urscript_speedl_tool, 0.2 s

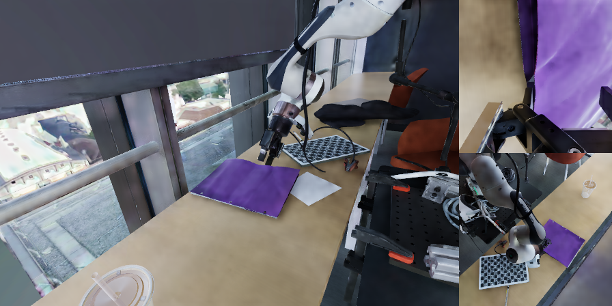R 90 368 700, -47 76 -44, -41 -64 -65, 70. Camera 414, -4 42 91, 100 9 0

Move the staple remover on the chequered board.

speedl(in_tool([-0.016, -0.052, -0.075, 0.00, 0.00, 0.00]), a=5)
rq_move(45)
